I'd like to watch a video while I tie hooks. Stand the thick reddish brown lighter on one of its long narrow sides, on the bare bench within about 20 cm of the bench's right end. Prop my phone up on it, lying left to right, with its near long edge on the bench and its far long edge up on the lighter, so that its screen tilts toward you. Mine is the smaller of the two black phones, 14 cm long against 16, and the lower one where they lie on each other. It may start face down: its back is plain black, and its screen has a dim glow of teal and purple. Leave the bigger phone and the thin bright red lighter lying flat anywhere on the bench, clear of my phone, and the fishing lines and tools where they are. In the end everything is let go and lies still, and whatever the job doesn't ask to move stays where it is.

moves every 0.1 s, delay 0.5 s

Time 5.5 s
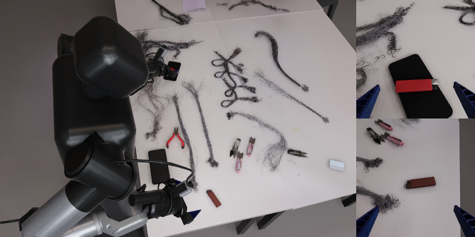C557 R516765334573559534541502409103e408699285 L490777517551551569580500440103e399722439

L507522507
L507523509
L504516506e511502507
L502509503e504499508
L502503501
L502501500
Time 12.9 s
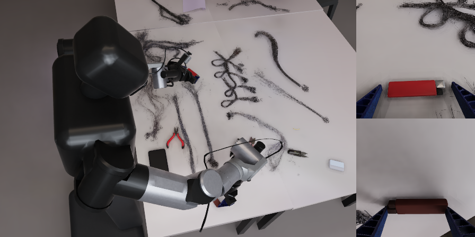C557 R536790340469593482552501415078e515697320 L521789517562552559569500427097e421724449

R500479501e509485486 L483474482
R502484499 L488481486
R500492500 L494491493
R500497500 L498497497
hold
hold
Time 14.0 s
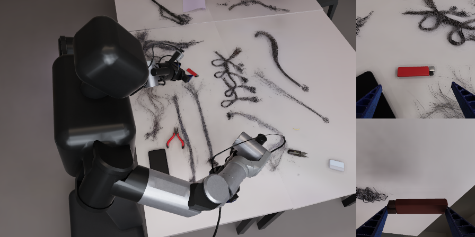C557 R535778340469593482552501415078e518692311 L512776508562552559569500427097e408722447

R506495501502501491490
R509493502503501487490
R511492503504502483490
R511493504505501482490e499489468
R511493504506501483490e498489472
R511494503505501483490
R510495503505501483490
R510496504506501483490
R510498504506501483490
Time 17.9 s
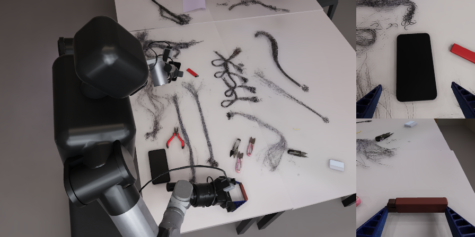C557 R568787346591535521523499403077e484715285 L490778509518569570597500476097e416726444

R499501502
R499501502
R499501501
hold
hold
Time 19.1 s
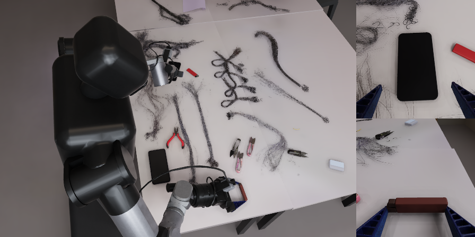C557 R567788346591535522524499403077e484716285 L490780509517569570597500477094e417725445

L501508509
L500504505
L500501503
L500499502
R500500501501500500522 L500499502501500499469
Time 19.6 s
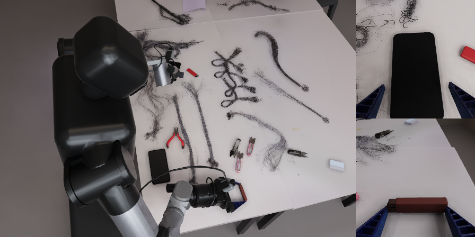C557 R567789346591535522524499403077e484716286 L492788516516570570597500477090e420725447

R500500501501500500522 L500499501501500499469
R500500500500500500514 L499500500500500500482
L499500500500499500488
L499500500500499500488
L500500500500500500488
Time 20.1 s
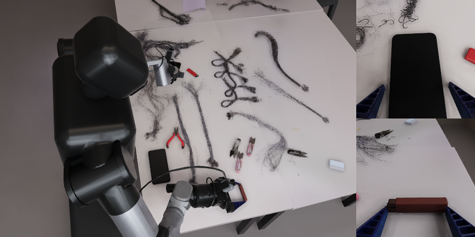C557 R567789346591535522524500403081e484716286 L492789517516570570597500477083e421725448

hold
R494495498 L500495500
R488489497 L500489500
R476479494 L501479502
R468471493 L501472503
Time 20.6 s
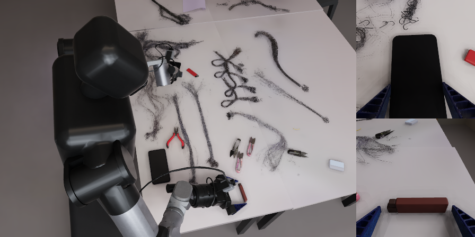C557 R567789346591535522524500403098e484716285 L492789517516570570597500478071e421725448

R471476495 L501475502
R479483497 L501482502
R489491498 L501491502
R496498499 L501495502
R499500500 L500498501
L501498501
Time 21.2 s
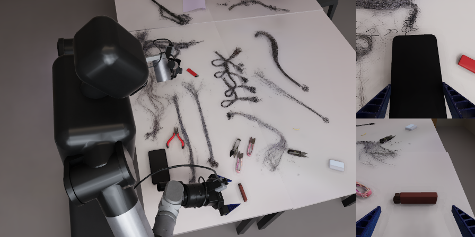C557 R558779344591535522524499403098e481713278 L492781517516570570597500478071e420724449

L501498501
L500498501
L500498501
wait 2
L502497493497501497490
L504495485494502495490
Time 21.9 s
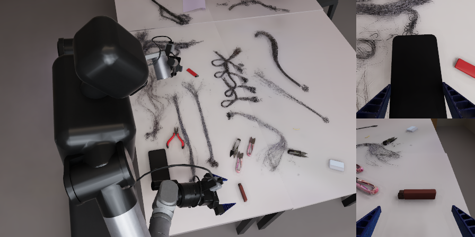C557 R554776343591535522524500403098e479711274 L492778517516570570597500478071e419724450

L506492477491503492490
L508491471489504490490
L508490469488505489490
L508490468487505489490
L508490469487504490490
L509490469487504490490
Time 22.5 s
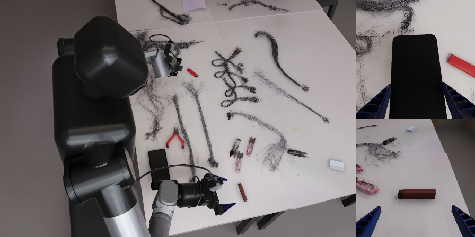C557 R554776343591535522524500403098e479711274 L493777513522573565597493476071e417724449

R497496505504499503500 L508490468486504490490
R494493510508499505500 L508491468486504490490
R492488515513499507500 L508491469486504491490
R489486519516499509500 L508492468485504491490
R489484521516499510500 L508492469485504491490
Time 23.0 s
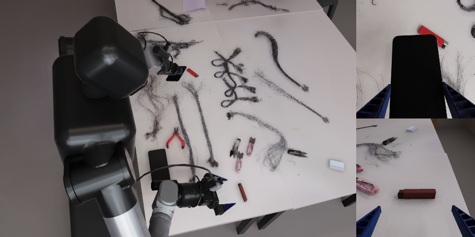C557 R554776343591535522524500403098e479711274 L498772496541580543591469472071e409723447

R488485521516498511500 L507492469485504492490
R489485521516499511500 L508492468485504493490
R489485521516500512500 L509493468485504493490
R488485522516499512500 L508494468484504493490
R489485521515499512500e499495495 L507495468484504493490e496498501
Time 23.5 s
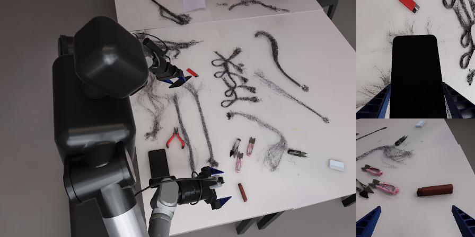C557 R548771351585542533524525406098e479707270 L503767476559580514580445477071e403722445

R489487521514500513500e500497497 L508495468484504494490e497498502
R490488520514501513500 L507496467484505495490
R490488521514500514500 L508496467483506495490
R489488521513500514500 L509495466483506495490
R490488521512501514500 L509496466483505495490
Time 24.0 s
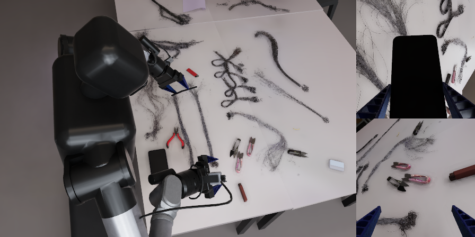C557 R542765362575548546517553417098e481703267 L507763461568572489571431488071e402722443

R489489521512501515500 L509496465483506495490
R490489521512501515500 L509496465483507496490e510503503
R490490521511501515500e505501504 L510496465483507497490e511502504
R490491521510501515500e506503506 L508498466483507497490
R490491522511502516500 L508497465483507497490
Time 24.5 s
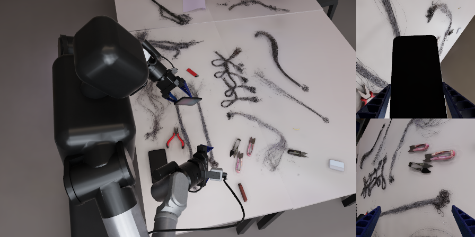C557 R534759374560554559496576435098e483701267 L511760442573556460563422505071e404723443

R491493520509502515500 L508497466484507498490
R492495517507501513500 L508497470486507498490e517503503
R496497511505500508500 L505498482491504499490e509500506
R497498508504501507500 L503500487494503499490
R495498509504501509500 L504498485493503498490
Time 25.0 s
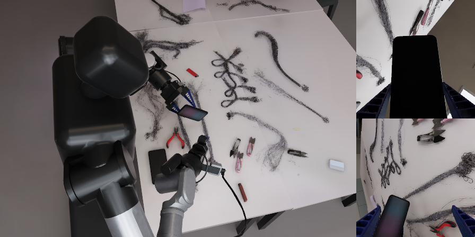C557 R527755385545557569470582452098e487701269 L515758424569535437559422521071e410725443

R495498510503501508500 L504498485493503499490
R497499508503501507500 L503498488494503500490e508500505
R497499508503501507500 L503498489495503500490e507499506
R498499506502501506500 L502500491496503500490
R498499505502500504500 L502498493497502499490
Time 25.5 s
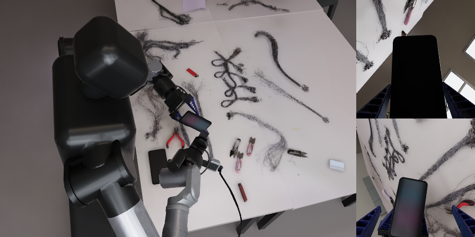C557 R523753391535557574454579460098e491701272 L517757414564522427559425529071e416726443

R499499505502500503500 L502498493497501499490
R499499505501501504500 L501498492496501499490
R498499505501501505500 L501498492496502500490e504499505
R499500503 L501498494e502498507
R500500502501500502500 L501500496
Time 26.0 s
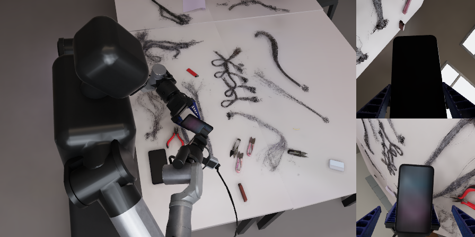C557 R521753395529557577446576464098e493701274 L518757410561516423560426532071e420726444

R500500503501500502500 L501499496498501499490
R501500501 L501498497
L501498497
L501498497
L501498498
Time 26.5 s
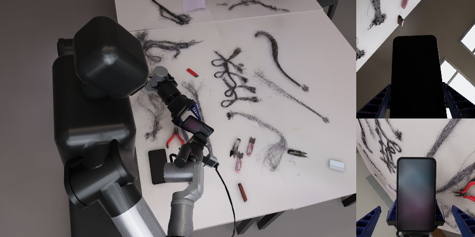C557 R520752397526558577441573465098e494702275 L519756408560513421560428533071e422726445

L501498498
L500499498
hold
hold
hold
hold
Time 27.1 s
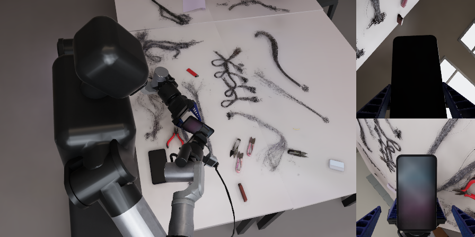C557 R520752397526558578440573466098e495702275 L519756408560512421560428534071e422726445

R503506506
R506511512499501500500
R507515516499501500492
R508516517499500500492
R505512513499500500495
R503507509
R501504504500500500468 Le498498506
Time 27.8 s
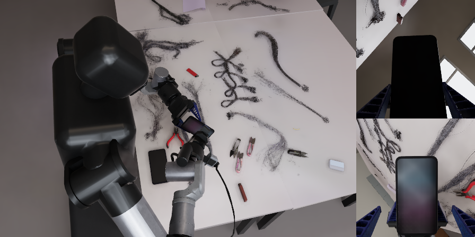C557 R521754399526558577440572466098e495702277 L519756407559511420560428534071e422726444

R500501501500499499468 Le498498506
R499500501500499499482
R499500500500499499488
R499500500500499499488
R499500500500499499488
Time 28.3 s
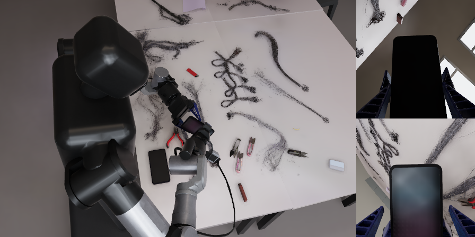C557 R524760405526559576439572466076e497707284 L519756407559511420560428535071e422726445

L500500501501500501523
L500500501501500501523
L500500500500500500515
hold
L495499505
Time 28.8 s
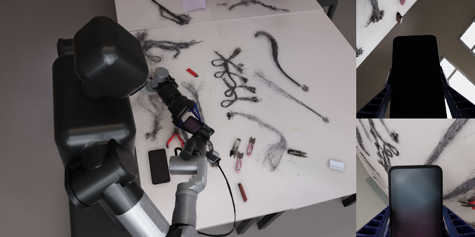C557 R524760405526559577440572466072e497707284 L519756407559511420560428534071e422726446

L491497510
R500497497500501501490 L487497520
R500495494 L484496524
R504494486496503501490 L481497527
R508493480493505501490 L480498527
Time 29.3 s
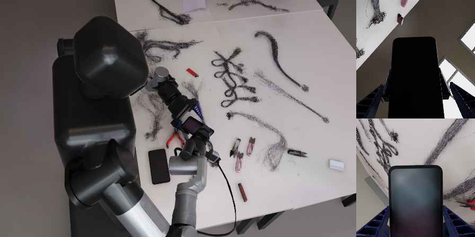C557 R523760405526559577440572465072e497707284 L519756408559512420560428534093e422725447

R513492476491507501490 L480498528
R517493473489509502490 L481497528
R519494473489510502490e504495498 L482497526
R519495473489510502490e504497501 L483497524
R518499472488510502490 L487498518
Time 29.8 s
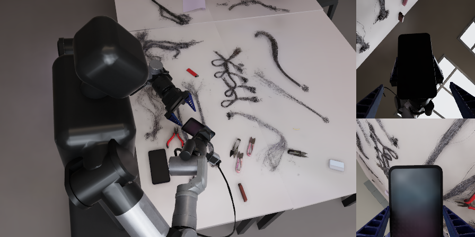C557 R525758400529563572438569464072e497705282 L510754419559512420560428534093e417723451

R520499472488510501490 L491499514
R520501472488510501490 L493499510
R520503472489510501490 L495499509
R520506472489510501490 L495499508
R520508471488510500490e504503509 L495499508
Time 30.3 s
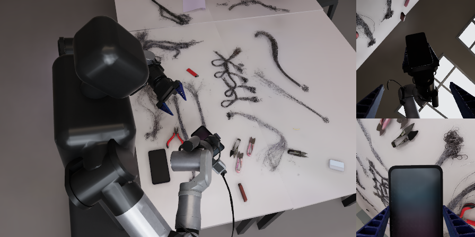C557 R534756386536577553429559462072e499701280 L501752430559512420560428534093e413720456

R519509472488510500490e503506511 L495499508
R518510472489511500490 L495499508
R519512472489511500490 L496500506
R518514473489510500490 L497500504
R518515473489510500490 L499500502
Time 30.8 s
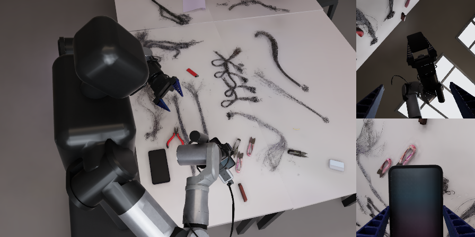C557 R545759369543587525420549465072e504698283 L498752435559512420560428534093e412718458

R517516473489510500490
R516517473489510499490
R516518473489509499490 Le498496505
R513520477490508500490 Le498496506
R511519481492507499490
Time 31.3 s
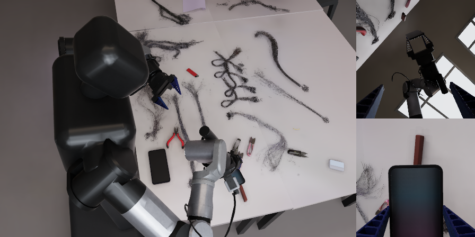C557 R554765355545589499414543471072e506700289 L496752437559512420560428534093e412717459

R506513488496504500490
R503512493498502500490
R502514496
R499511497
R499508497
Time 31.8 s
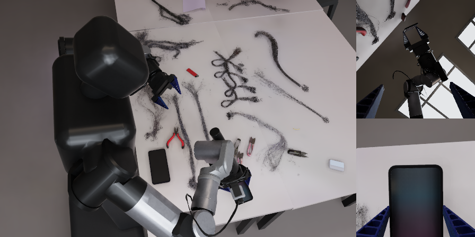C557 R562774343545586477411540478072e508702294 L496752438559512420560428534093e411716460

R500509499
R499510498
R498509498
R499507498
R499507499
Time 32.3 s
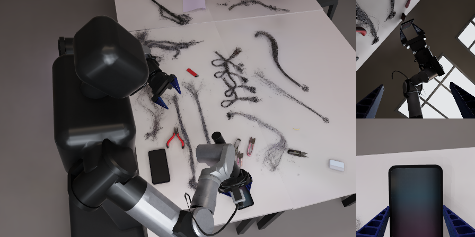C557 R563779341545586475411540479072e507703296 L496751438559512420560428534093e411716460

R499506498
R498507499
R499506499
R499505499
R499503498
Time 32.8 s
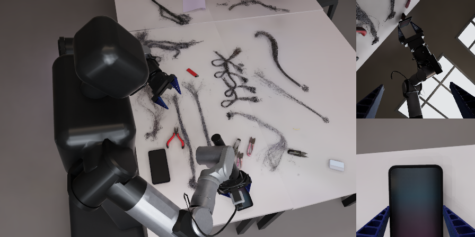C557 R563783341545586475411540479072e507704297 L496752438559512420560428534093e411716460

R499502498
hold
hold
hold
hold
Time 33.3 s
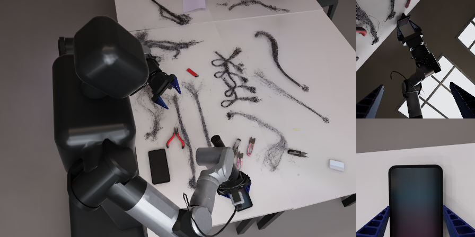C557 R563785341544586475411540479072e506705297 L496752438559512420560428534093e411716460

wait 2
R497501500
R495502499
R494502500
R495501499
R498500499499500500515
R501499500499500500515
R502499501500500500510
hold
R495493503
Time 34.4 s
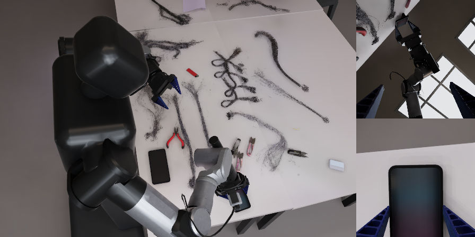C557 R561786340544586474411540479072e505706297 L496752438559512420560428534093e411716460

R492485505
R487471510
R482462513
R485468513
R490477509
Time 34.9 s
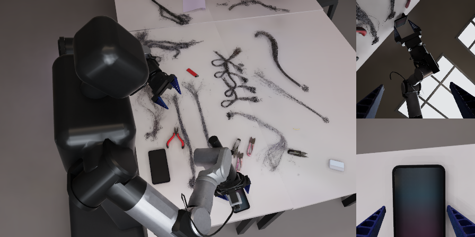C557 R561785340544586473411539478085e506705297 L496752438559512420560428534093e411716460

R495488504
R499496503
hold
hold
hold
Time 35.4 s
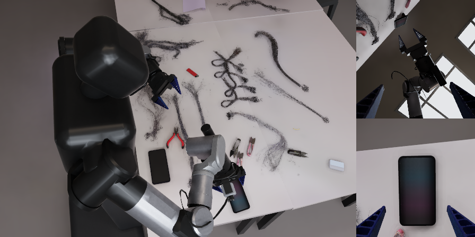C557 R554772345544586473411539478085e507704297 L496752438559512420560428534093e411716460

hold
hold
hold
hold
hold
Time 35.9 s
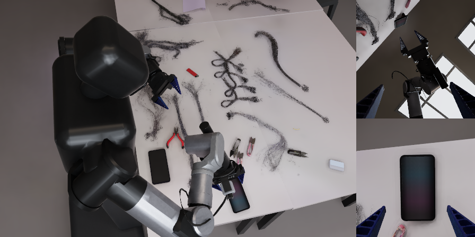C557 R553770345544586473411539478085e507703297 L496752438559512420560428534093e411716460

hold
hold
hold
hold
hold
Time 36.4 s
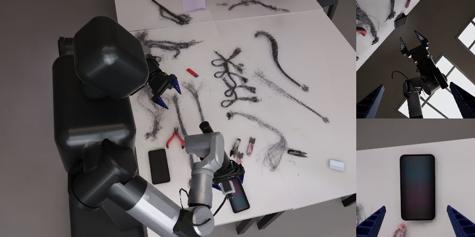C557 R553770345544586474411539478085e508703297 L496752438559512420560428534093e411716460

done
